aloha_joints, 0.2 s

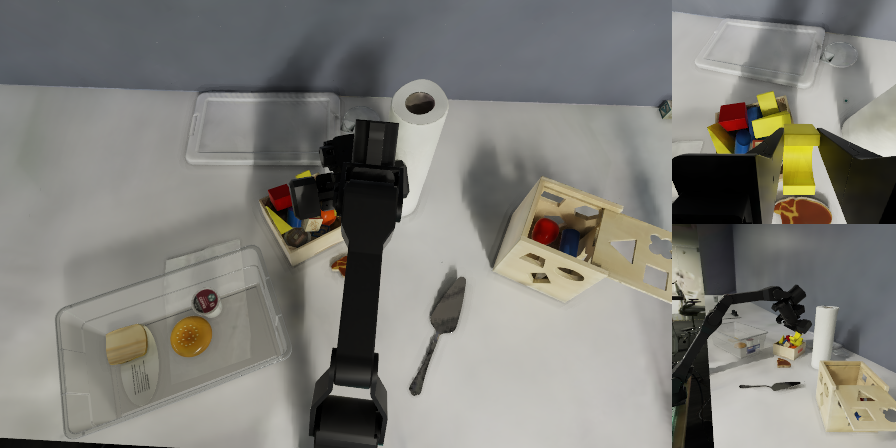R joints -4 124 131 -60 -17 -15, 546 11 145, 60 25 -76, 31 -95 -7, 26. Camera 148 -3 779, 45 2 -89, 4 -100 0
[-0.073, 2.165, 2.290, -1.043, -0.301, -0.257, 0.30]

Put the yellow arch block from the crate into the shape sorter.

[-0.156, 2.068, 2.211, -0.990, -0.256, -0.199, 0.00]
